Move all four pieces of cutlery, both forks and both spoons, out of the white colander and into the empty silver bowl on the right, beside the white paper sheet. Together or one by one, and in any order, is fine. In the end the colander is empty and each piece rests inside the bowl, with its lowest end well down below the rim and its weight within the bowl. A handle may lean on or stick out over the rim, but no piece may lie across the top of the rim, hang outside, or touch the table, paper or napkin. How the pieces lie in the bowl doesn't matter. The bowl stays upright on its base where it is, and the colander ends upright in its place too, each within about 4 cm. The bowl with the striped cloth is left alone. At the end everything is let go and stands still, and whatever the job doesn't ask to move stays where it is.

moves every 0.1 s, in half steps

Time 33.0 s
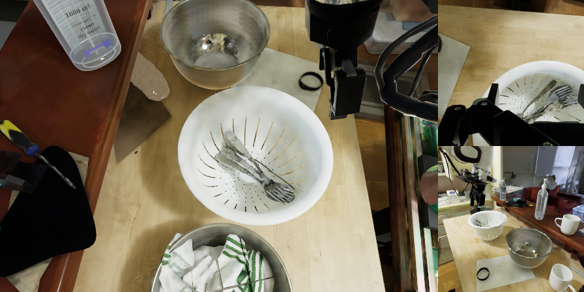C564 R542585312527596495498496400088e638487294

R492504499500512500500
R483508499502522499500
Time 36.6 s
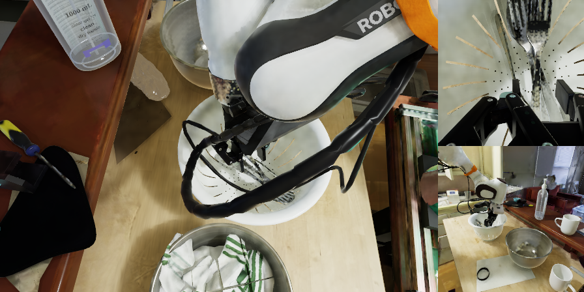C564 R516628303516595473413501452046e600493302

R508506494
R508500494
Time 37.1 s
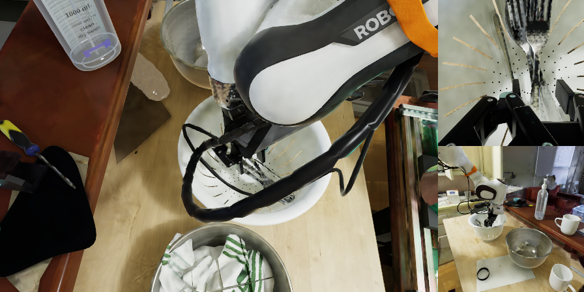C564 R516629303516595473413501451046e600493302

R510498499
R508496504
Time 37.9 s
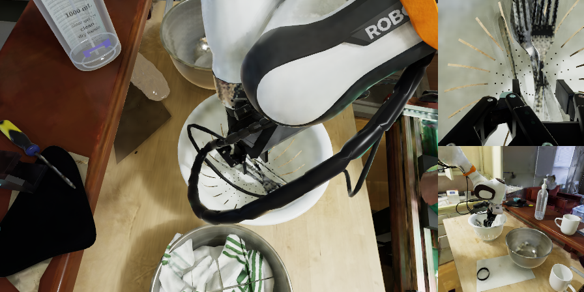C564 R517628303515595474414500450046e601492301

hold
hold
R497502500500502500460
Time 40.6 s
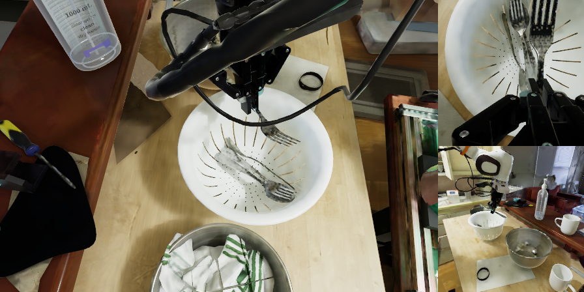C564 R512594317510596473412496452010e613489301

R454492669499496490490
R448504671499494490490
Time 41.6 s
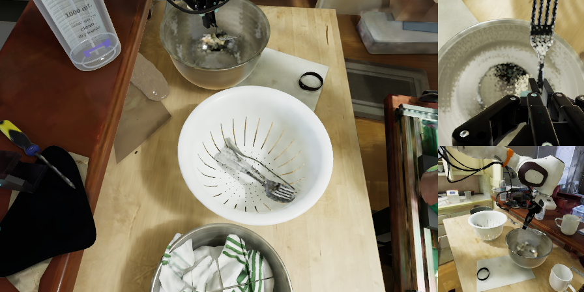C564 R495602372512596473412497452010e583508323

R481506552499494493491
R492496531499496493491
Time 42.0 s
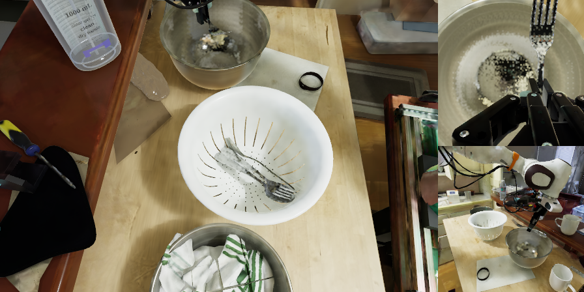C564 R492604377512596474412498452010e580513326

R509488508498496494491
R511490507499496493491
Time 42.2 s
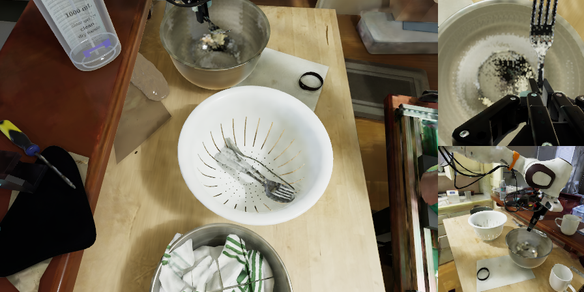C564 R492603377513595473413498451010e580513326

R509494508499498496491
R506498508
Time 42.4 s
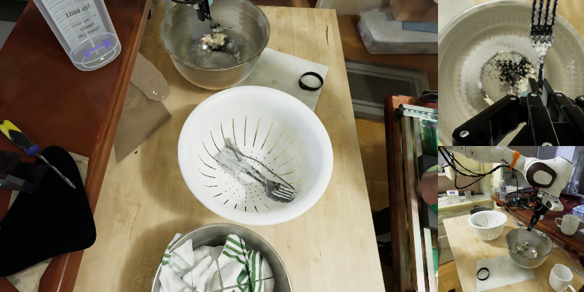C564 R493602377514595473413499451010e579514327

R504502505
hold
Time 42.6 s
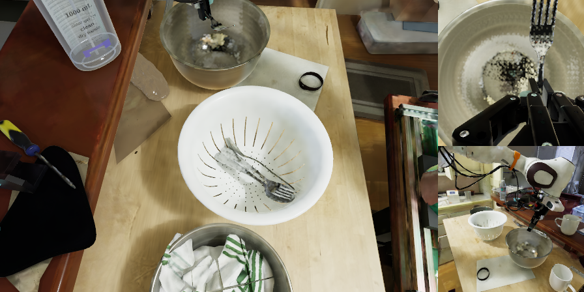C564 R493602378515595473413500451010e579514327

hold
hold
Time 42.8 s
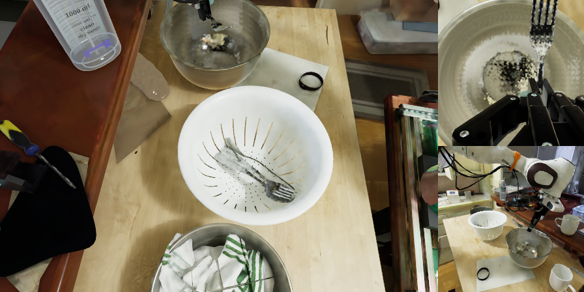C564 R493603378515595473413500451010e579514327

hold
R500498497
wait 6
R500522497
R500546497
R499588496
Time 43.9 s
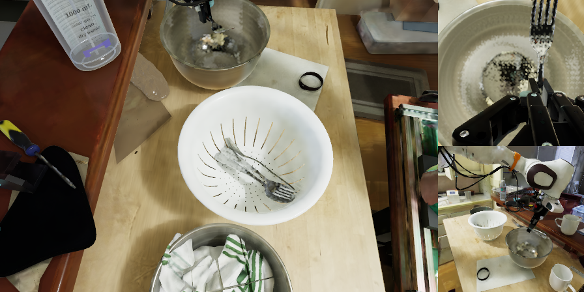C564 R494605377515595473413500451010e579514327

R496622498
R494634500
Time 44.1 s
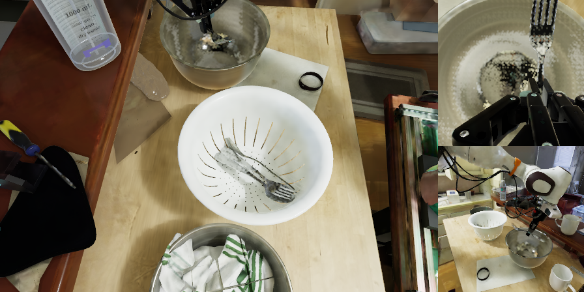C564 R494613377516595473413500451010e578516328

R494628500
R493606501
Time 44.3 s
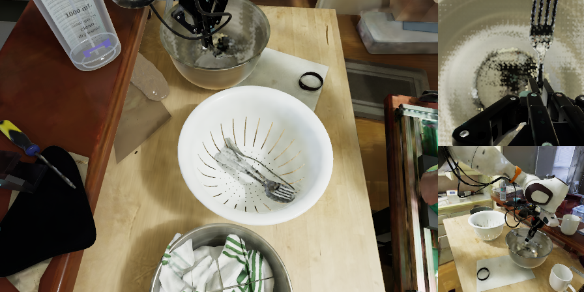C564 R494622377517595473413501450010e576519329

R492586499
R490568501
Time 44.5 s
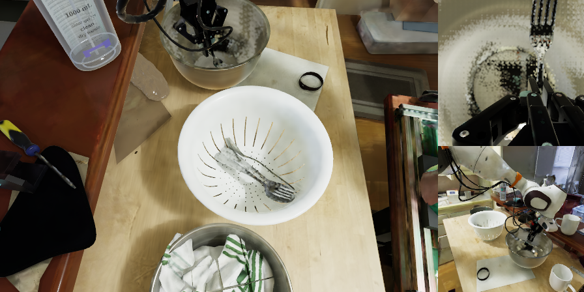C564 R494628377517595473413501450010e574521329

R490558501
R491540502
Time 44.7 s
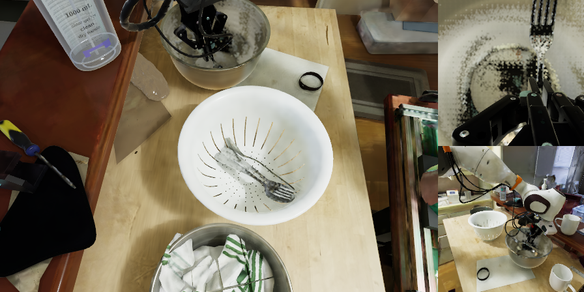C564 R494632377517595473413501450010e574522330

R492526499
R492516499
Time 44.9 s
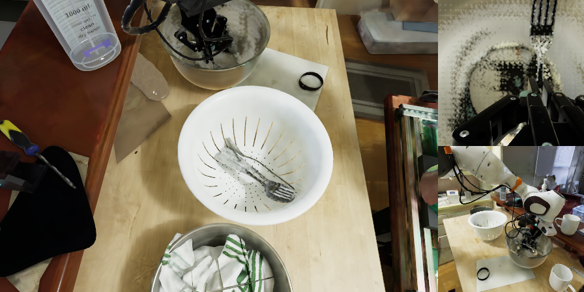C564 R494633377517595473413501450010e573523330

R492510499
R492510499
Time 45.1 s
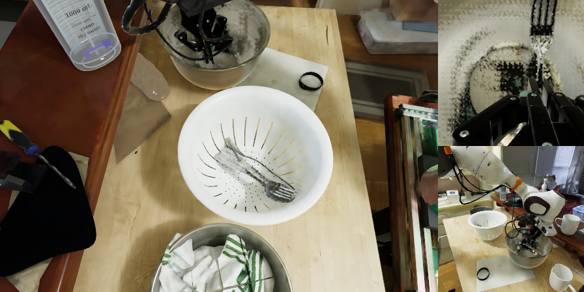C564 R494633377517595473413501450010e573523330

R492510499
R493510498
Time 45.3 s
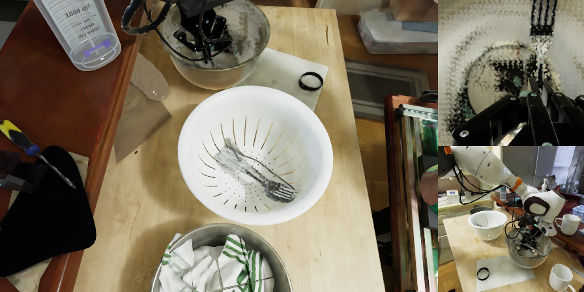C564 R493634377516595473413500450010e573523330

R497508497
R499506498
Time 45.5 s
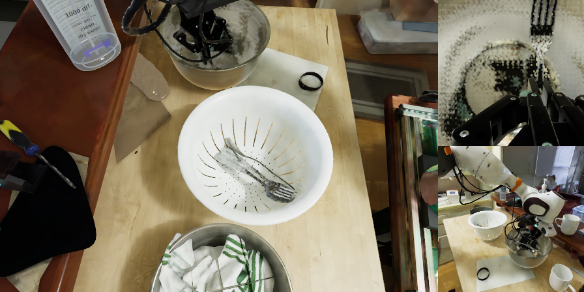C564 R493634377515595473413500451010e573523330

hold
hold
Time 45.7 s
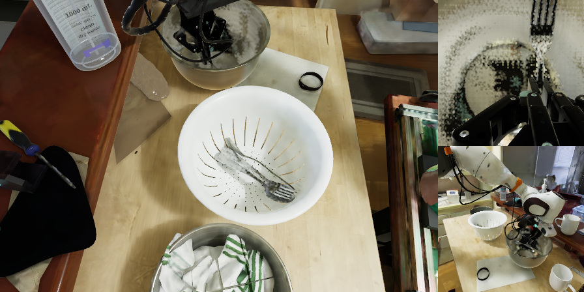C564 R493634377515595473413499451010e573523330

hold
R502502499502500499517
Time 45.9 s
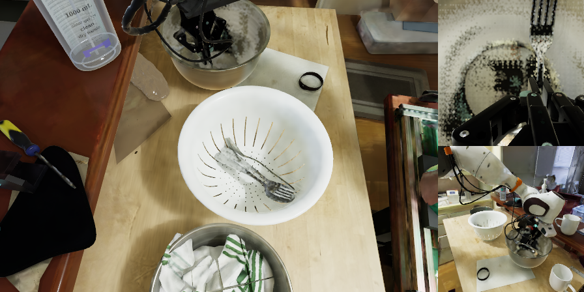C564 R493634377514595473413499451010e573523330

R502500499502498499517
R502500499502498499516
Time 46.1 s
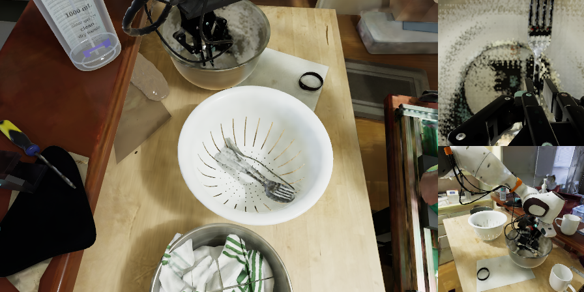C564 R493635377515595473413499451022e573523330

R500496500502498499507
R500472503
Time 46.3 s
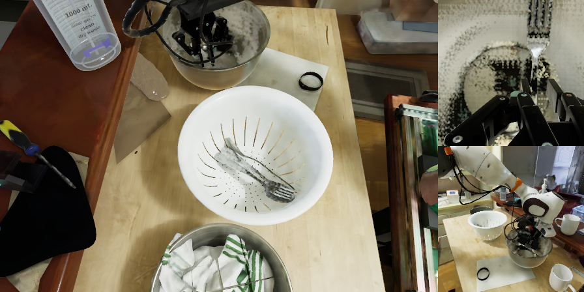C564 R493635376515595473413499451026e573523330

R501450504
R501420504
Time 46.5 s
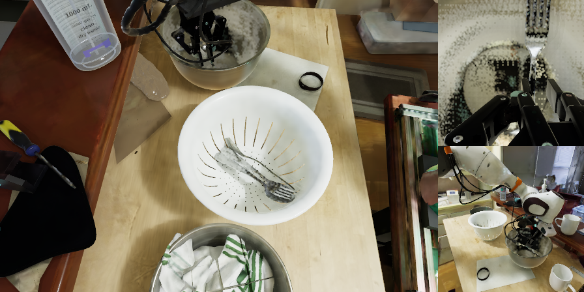C564 R492633377514595473413499451026e574522330

R503396503
R507364499
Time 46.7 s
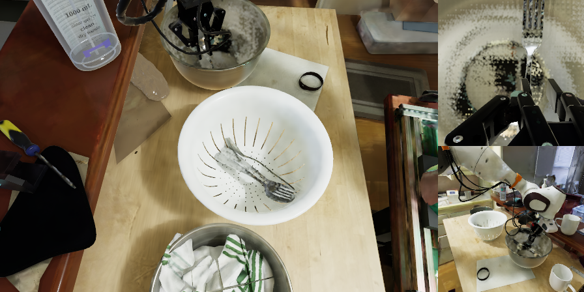C564 R491627377513596473413498450026e575520329

R512344498
R524340472
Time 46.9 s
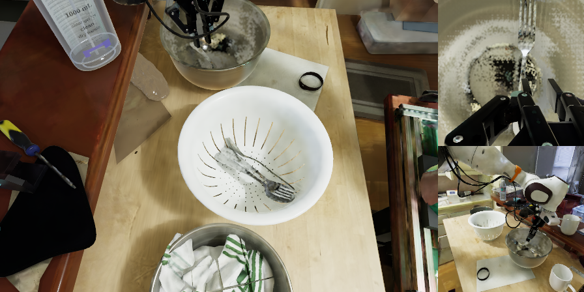C564 R491616376512595473414497450026e577517328

R534346448503498495500
R551384402506488495514
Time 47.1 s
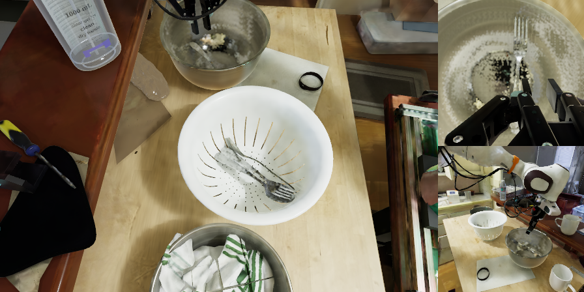C564 R491606373512596473414496448027e580512325

R568418367510480497514
R585454340510474497520
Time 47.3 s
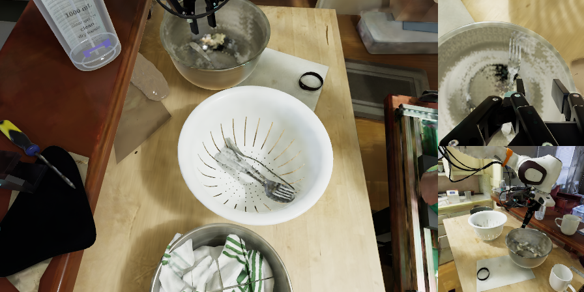C564 R494600364513596475418497444039e585506320

R592478329513474500512
R596488331513474503519
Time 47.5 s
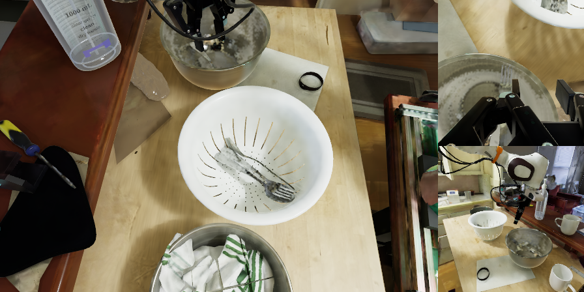C564 R498599350515596477422497437048e591500313

R598492334514474504512
R598494340514480504513
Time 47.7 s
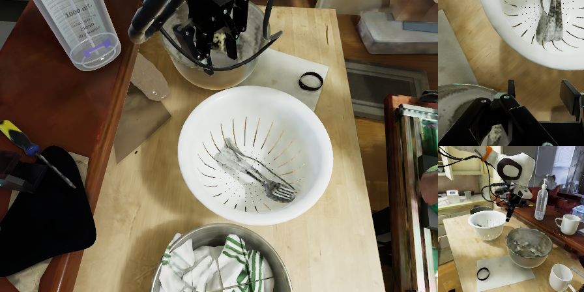C564 R503599337515597480427497432057e598495308

R595496342514486504507
R586498357513494503500
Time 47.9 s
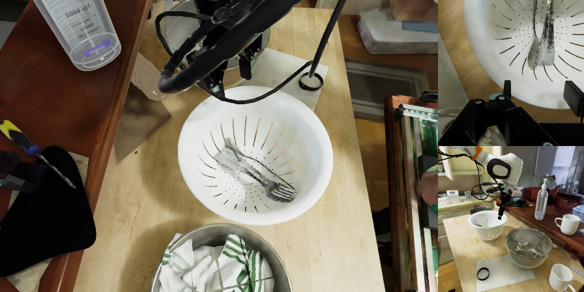C564 R508600324516597481430497429063e605491303

R579500373510498502500
R562498406510502502500
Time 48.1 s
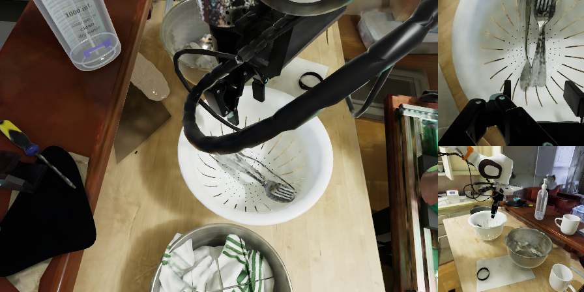C564 R513601314516597483431498427062e611489300

R548496433507504502500
R530492464507504502500
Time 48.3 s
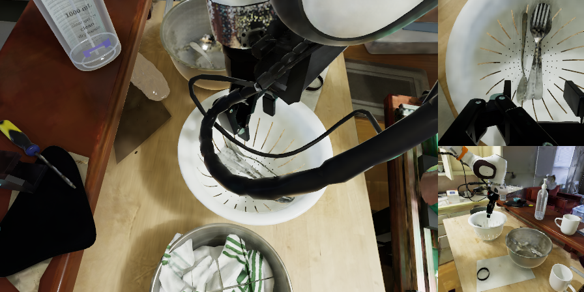C564 R517601308516597484432499427062e615488298

R517490486504504502500
R507488496504504502500
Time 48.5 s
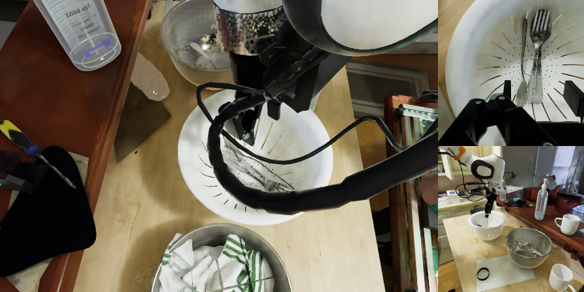C564 R518601307516598484432499427062e617488298

R503488500504504502500
R501488502504504502500
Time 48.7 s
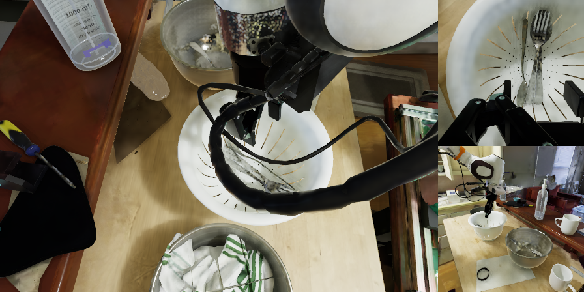C564 R518601307515598484432499427062e617488297

R500488500
R500488500
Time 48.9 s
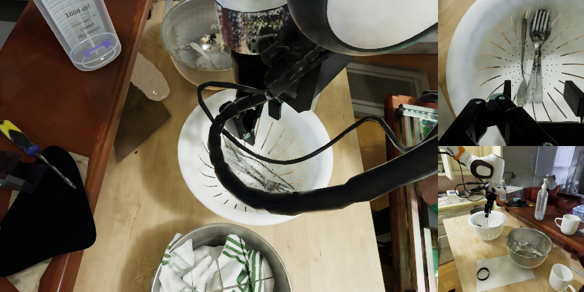C564 R518601307515598485431499428062e618488297

R501490502
R503494503
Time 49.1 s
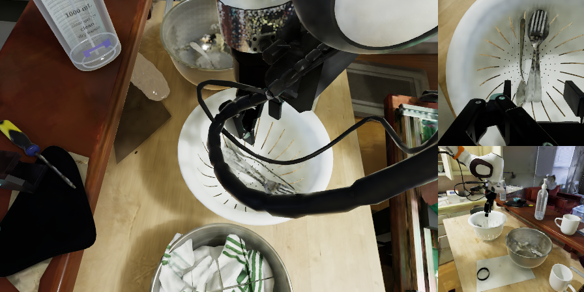C564 R518600306514598485430499428062e618487297

R502500506
R502502506
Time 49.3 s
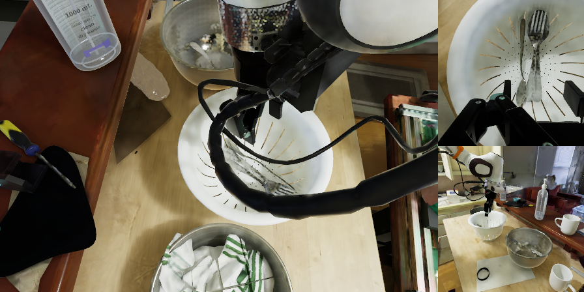C564 R518600307514598485430499428062e619487297

R501502504
R500502503
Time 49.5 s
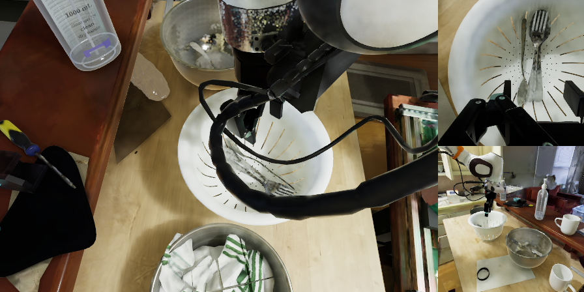C564 R518600307514598486430500428062e619487297

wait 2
R500522497
R501542492
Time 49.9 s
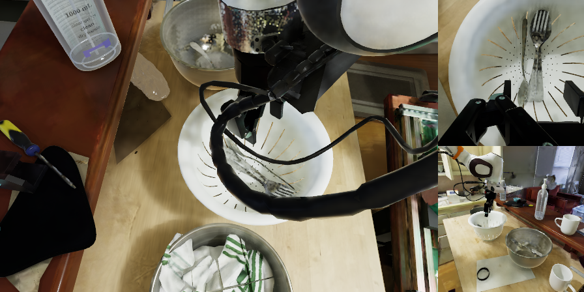C564 R519600307514598486430500428062e619487297

R500576484499500498507
R499604477499500498507
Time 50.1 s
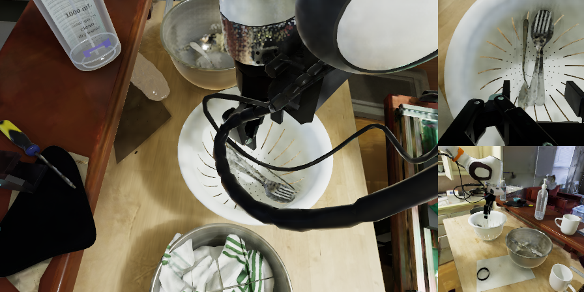C564 R519605306514598486431500428067e617488297

R498622473499500498510
R498628470497500500505
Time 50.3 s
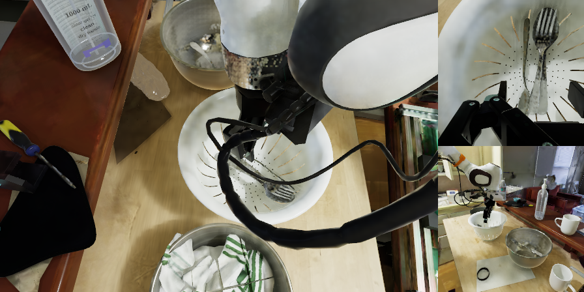C564 R520614305515598487431501428073e613488298

R495616473497502500505
R494600477
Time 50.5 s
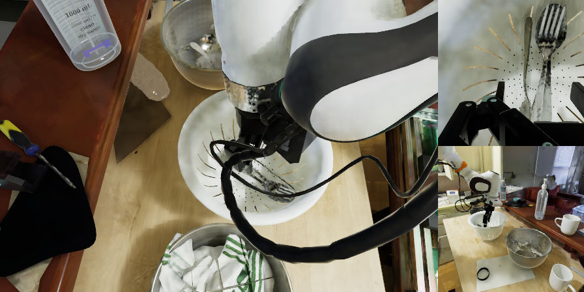C564 R520623303515598487431501427075e609490298

R492586481
R490580485
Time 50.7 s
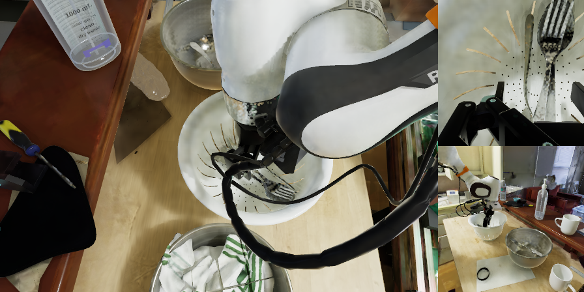C564 R520629303515598487431501428076e605491299

R491568486
R490558488
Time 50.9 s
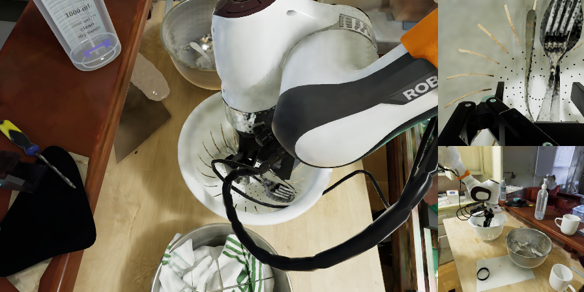C564 R520634303515598487431501428076e601492300

R490538488
R490522488
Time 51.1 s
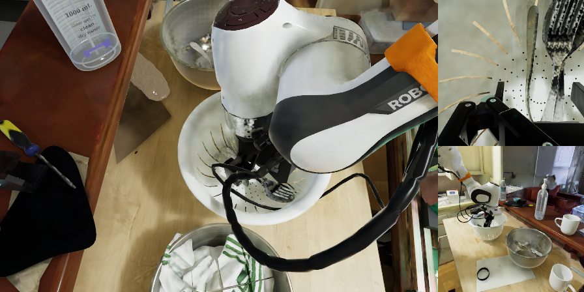C564 R520637303516598487431502428076e599493300

R491510489
R491504489
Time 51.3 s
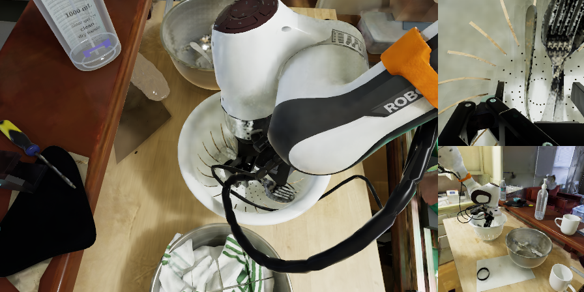C564 R520637302515598487430501428076e599493300

R492504491
R495504497
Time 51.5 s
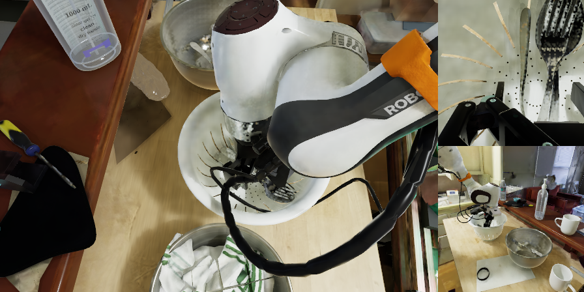C564 R520637301515598486430500429076e599493300

R496504501
R497502505
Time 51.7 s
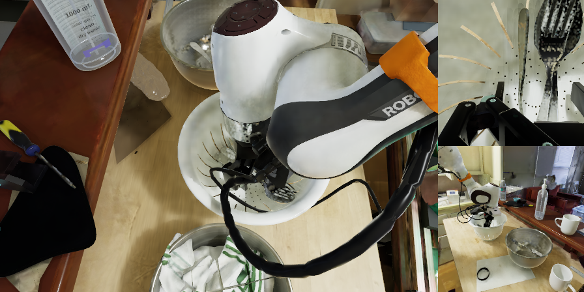C564 R519638301515598486430500429076e598493300

R497502505
hold
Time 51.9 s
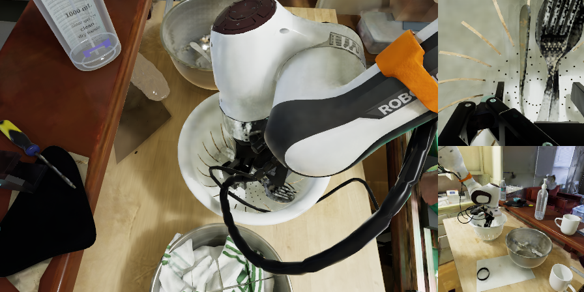C564 R519638301515598486430500429076e598494300

hold
hold
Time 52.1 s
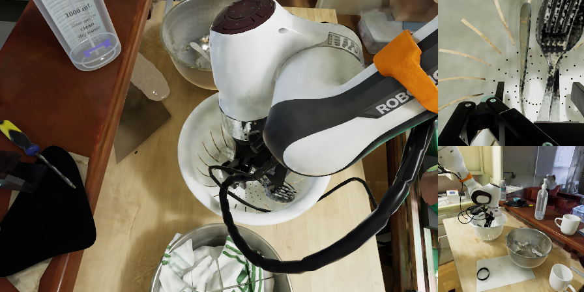C564 R519638301515598486430500428076e598494300

hold
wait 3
R502498499500500500460
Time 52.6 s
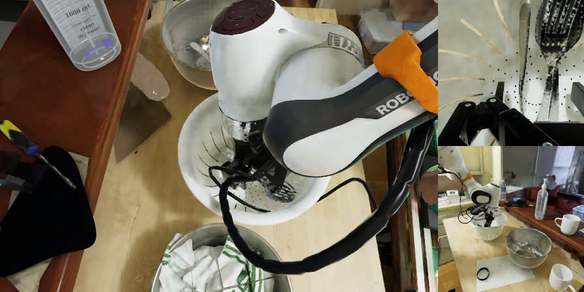C564 R519638301515598486430500428074e598494300

R502498499500500500460
R502498499500500500460
